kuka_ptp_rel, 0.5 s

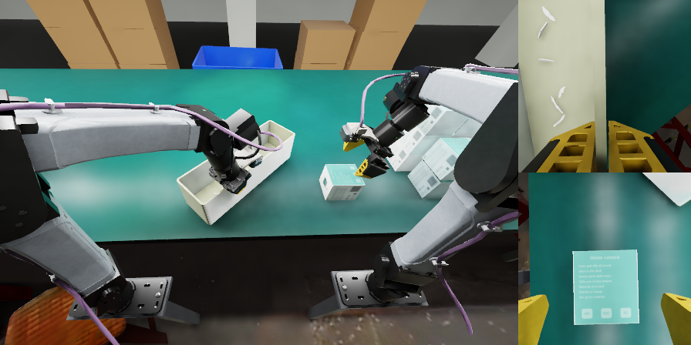R joints -11 98 83 -80 -27 -102, 297 -294 149, 1 46 -89, 100 -1 0, 92. L joints -48 99 75 -53 -2 -4, 247 44 99, 17 -15 -97, -69 -72 -2, 5. Camera -83 -2 546, 65 -4 -76, -3 -100 2

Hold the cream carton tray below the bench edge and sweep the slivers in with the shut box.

R: GRIP(93.0)
L: PTP_REL {A1 0.11, A2 0.23, A3 -1.42, A4 1.70, A5 0.17, A6 0.13}
L: GRIP(0.2)
